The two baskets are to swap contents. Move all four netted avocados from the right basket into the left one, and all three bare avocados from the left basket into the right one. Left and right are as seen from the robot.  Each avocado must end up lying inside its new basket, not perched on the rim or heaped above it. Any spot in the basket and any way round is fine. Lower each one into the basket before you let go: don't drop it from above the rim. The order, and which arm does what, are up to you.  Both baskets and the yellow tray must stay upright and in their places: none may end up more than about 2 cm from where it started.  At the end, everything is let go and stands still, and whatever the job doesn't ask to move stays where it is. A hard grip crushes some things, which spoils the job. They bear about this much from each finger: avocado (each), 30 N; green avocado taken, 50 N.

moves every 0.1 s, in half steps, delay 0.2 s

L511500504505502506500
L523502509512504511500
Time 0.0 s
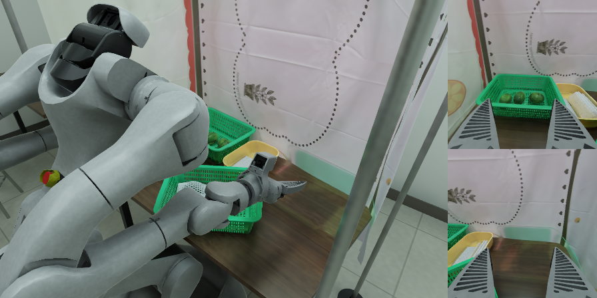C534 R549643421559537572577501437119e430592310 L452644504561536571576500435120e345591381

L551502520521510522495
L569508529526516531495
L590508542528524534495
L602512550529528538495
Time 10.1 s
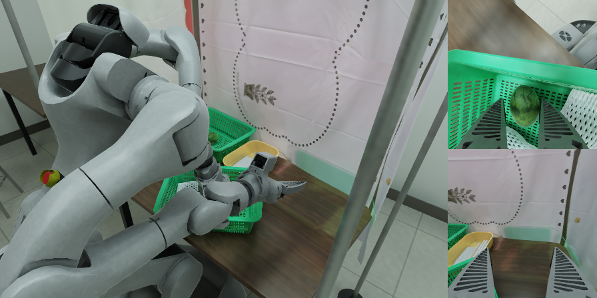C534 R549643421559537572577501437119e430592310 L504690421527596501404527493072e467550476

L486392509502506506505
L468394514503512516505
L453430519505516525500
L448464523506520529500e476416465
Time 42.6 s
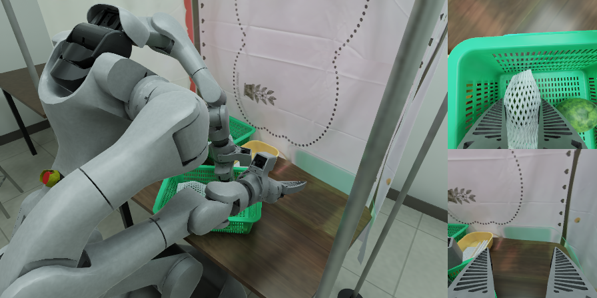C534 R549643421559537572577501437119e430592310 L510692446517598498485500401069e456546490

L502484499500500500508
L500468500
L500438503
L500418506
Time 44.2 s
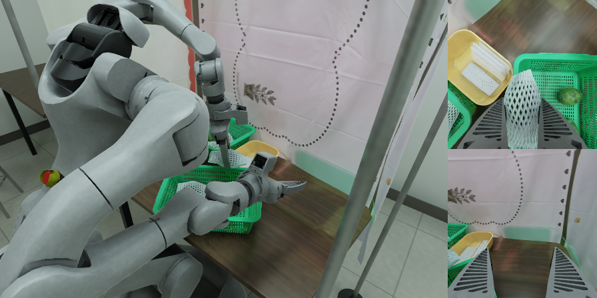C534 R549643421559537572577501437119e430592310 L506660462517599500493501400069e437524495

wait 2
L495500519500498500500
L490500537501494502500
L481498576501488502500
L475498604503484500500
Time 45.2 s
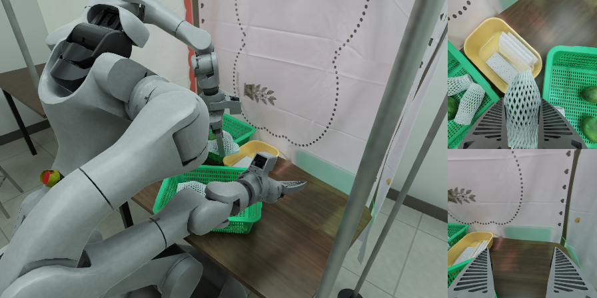C534 R549643421559537572577501437119e430592310 L499661485515599504503504400069e427525500

L459508631501478502500
L459508631501478502500
L462508632504480502500
L460508630504480502500
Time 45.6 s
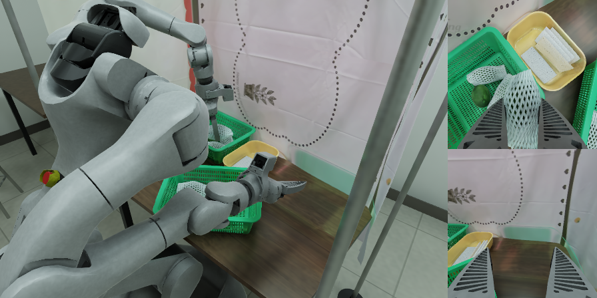C534 R549643421559537572577501437119e430592310 L493661512514599510516508402069e417529505

L460508630503480500500
L460508630503480500500e491524511
L462518626504480499500
L461532622503480500500
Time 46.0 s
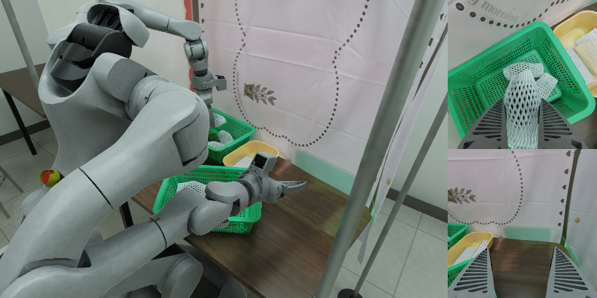C534 R549643421559537572577501437119e430592310 L486661539512598515529511405069e413532506

L469562600503482500500
L478586579503486500500
L487600540500494500500
L494598518
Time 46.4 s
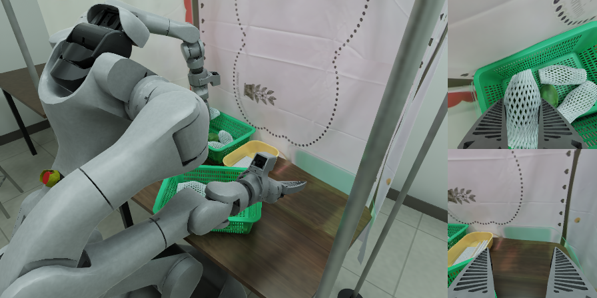C534 R549643421559537572577501437119e430592310 L479668563510597520541514410069e416539508

L501586502
L500572497
L502552496
L500536497
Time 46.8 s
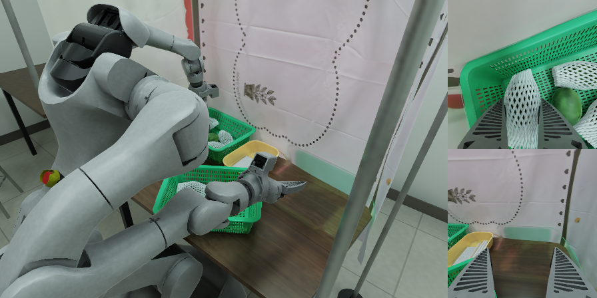C534 R549643421559537572577501437119e430592310 L478685567510597520542514411069e422549509

L502520499500498500514e497520503
L502512499500498500512e494514502
L492512496498498501507
L493510498
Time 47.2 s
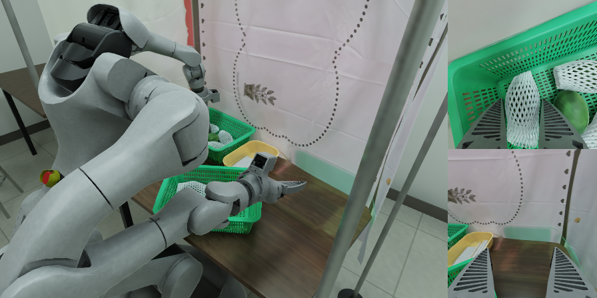C534 R549643421559537572577501437119e430592310 L479690567510597520542514411074e423553509

L496506498
L497506497
hold
hold
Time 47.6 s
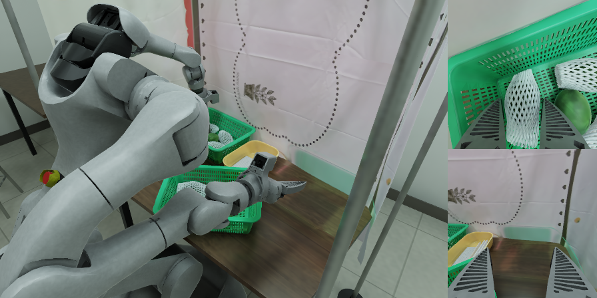C534 R549643421559537572577501437119e430592310 L478691567510598520543514411080e423554509

hold
hold
L500486500
L497472500
L499446496
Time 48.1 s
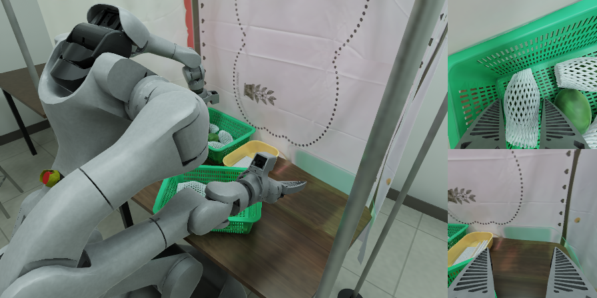C534 R549643421559537572577501437119e430592310 L478691567509598520543514411080e422553509

L503426487499498496500
L516422460494492492500
L525426437491484492500
L532452420488482492496
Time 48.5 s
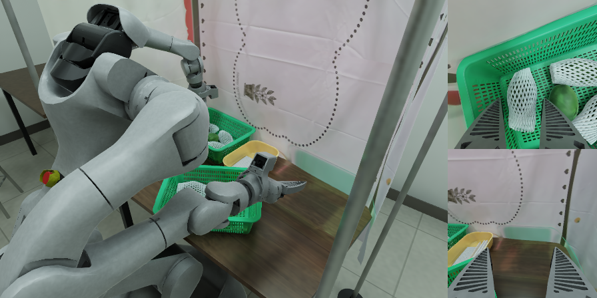C534 R549643421559537572577501437119e430592310 L477682564510598519544513411080e418548509

L534474416487482490500
L527488436489486493500
L523488459493490495500
L516490481497494497500
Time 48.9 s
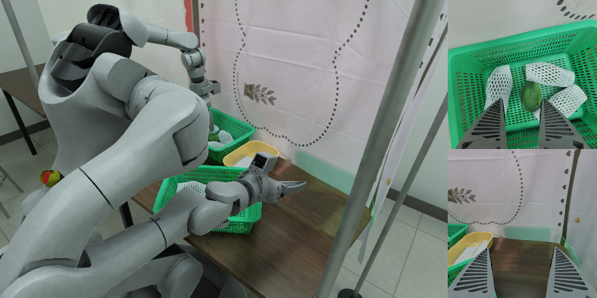C534 R549643421559537572577501437119e430592310 L482674548513599512555503417075e412545510

L510494494e491504502
L507496499e491506502
L498502494
L496502495
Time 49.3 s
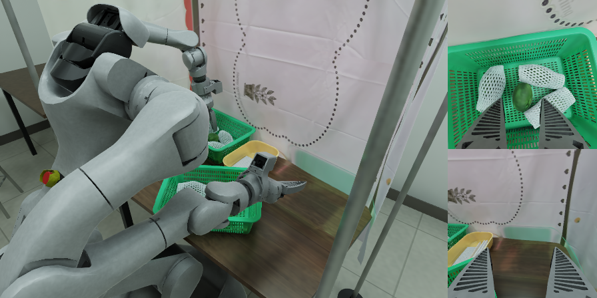C534 R549643421559537572577501437119e430592310 L485673545514598511558501419075e412544510

hold
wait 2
L503512497493500495500
L503524497487500490500
L495546504485500489500
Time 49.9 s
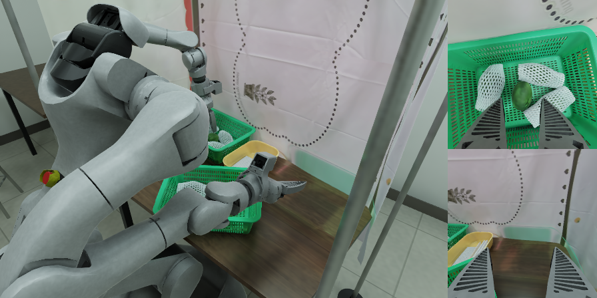C534 R549643421559537572577501437119e430592310 L485673544515598509558499418075e411546510

L497558503485498489500
L498564501491498495500
L501562504
L505552503
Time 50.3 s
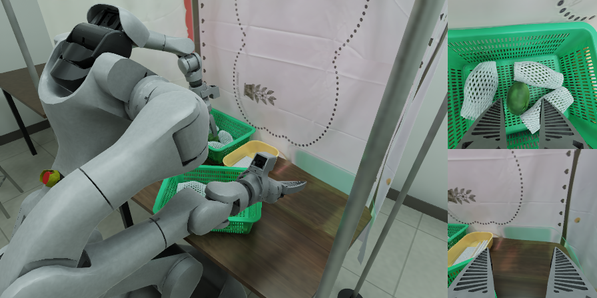C534 R549643421559537572577501437119e430592310 L486681544522598500558487419075e411550511

L501544504
L501532504500500500495
L500526503500500500495
L501514504500500500495
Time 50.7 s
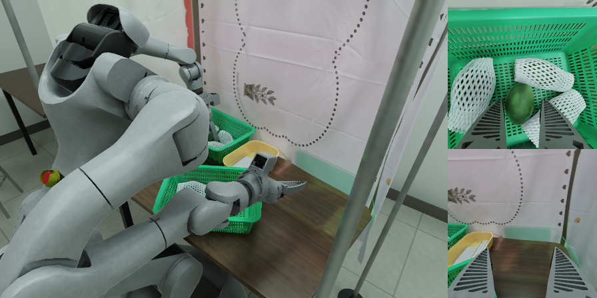C534 R549643421559537572577501437119e430592310 L486690545522597499558486420074e415555511

L500508503502500499495
L500504503503500500495
L500504503501500502495
L501502502500500500495
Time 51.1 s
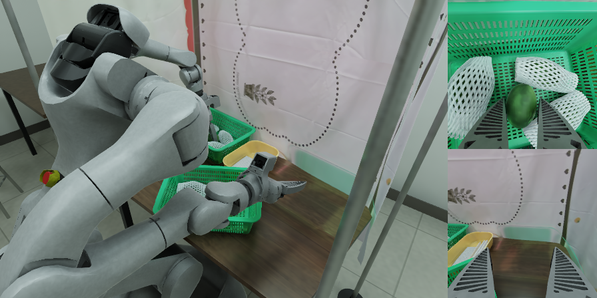C534 R549643421559537572577501437119e430592310 L487692545523597499558485420066e416557511

L500502500500500500495
L499502498500500500495
L499502498500500500495
L498502501500500500508
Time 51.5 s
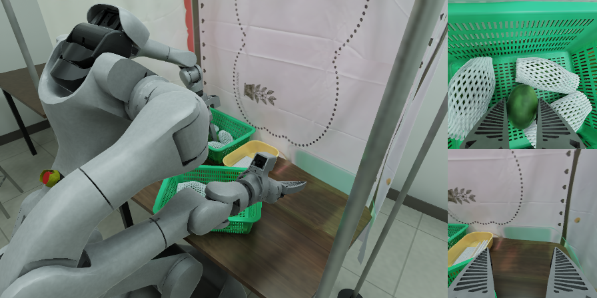C534 R549643421559537572577501437119e430592310 L487693545523597499558486420061e416557510

L498486501
L500470500
L500436500
L505408503
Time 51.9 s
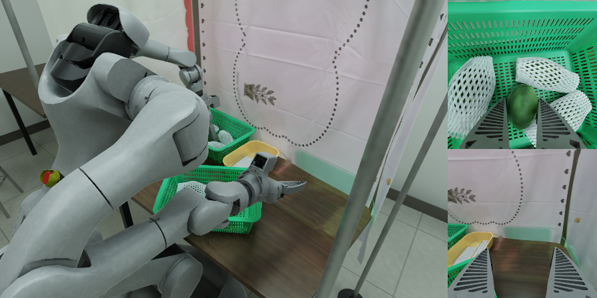C534 R549643421559537572577501437119e430592310 L486692545522598499558486420061e415556511

L509384498
L511370488503502497500
L518388456505504496500
L522412429507506496500
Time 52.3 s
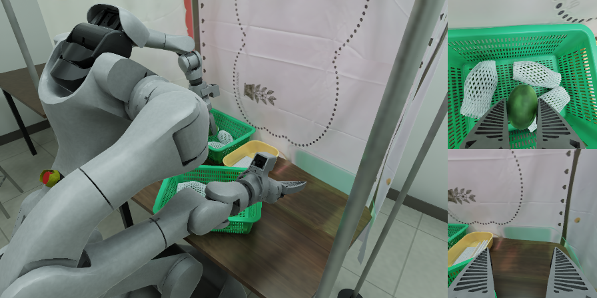C534 R549643421559537572577501437119e430592310 L486678543522598499558486420061e411549510

L520450434507504496500
L518474453505502496500
L510488478
L507492496
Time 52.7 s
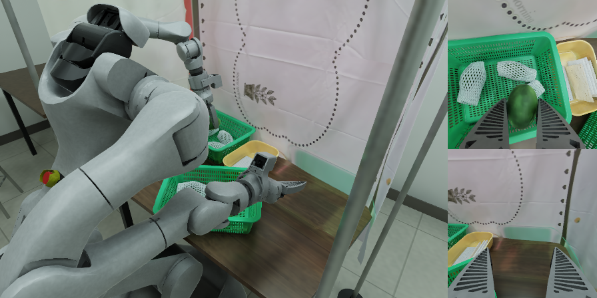C534 R549643421559537572577501437119e430592310 L489662530523597501555488417061e402541509

L504494505
L504494505
L504494505
L504494505
L503496503
hold
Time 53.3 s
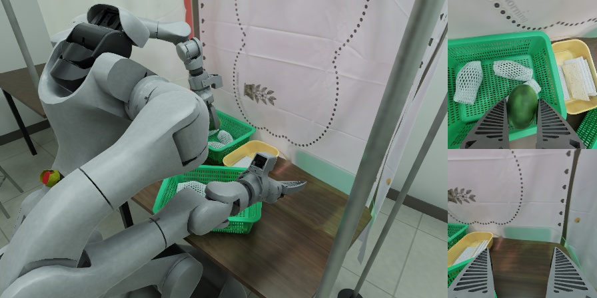C534 R549643421559537572577501437119e430592310 L490661528524597501555488417061e401541509

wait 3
L505500481502502499500
L509500458
L517500415504506499500
L524500391507506496500
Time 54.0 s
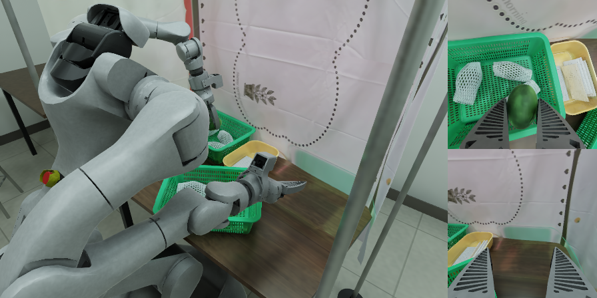C534 R549643421559537572577501437119e430592310 L491661526524597502555488417061e401540509

L528498369507508496500
L529500363507508496500
L531500356507510496500
L528502353507510496500
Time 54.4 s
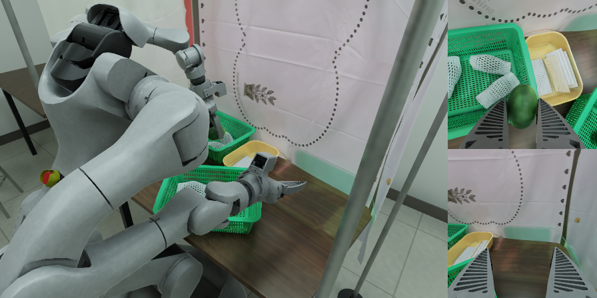C534 R549643421559537572577501437119e430592310 L494661508526597505552491415061e399540509

L527504352507510496500
L528504351507510496500e612470481
L526516350507510499500e647450460
L536514363510510497500
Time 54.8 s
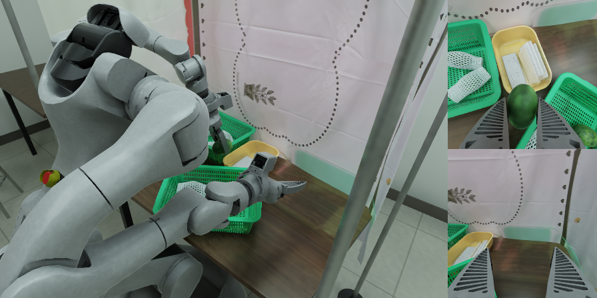C534 R549643421559537572577501437119e430592310 L501661478529595510547495412061e413540508

L530550386509510495500
L517584405506510498500e636534435
L507598437503506500500e604550446
L511594460
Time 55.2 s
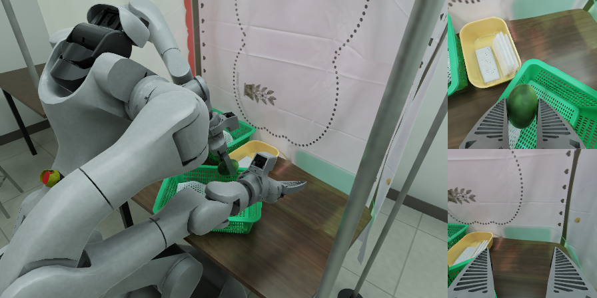C534 R549643421559537572577501437119e430592310 L506668454531594514544499410061e439537499

L505582478
L501570483
L501546489e534510469
L502532490e533490465
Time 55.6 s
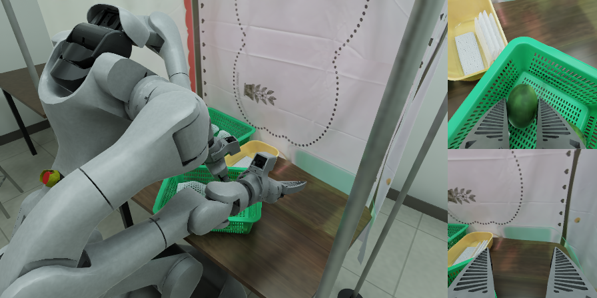C534 R549643421559537572577501437119e430592310 L507685449531594515543501409061e454546492

L507510496502502499514
L506504498502502499512
L500502497500502500507e511484483
Le510484484
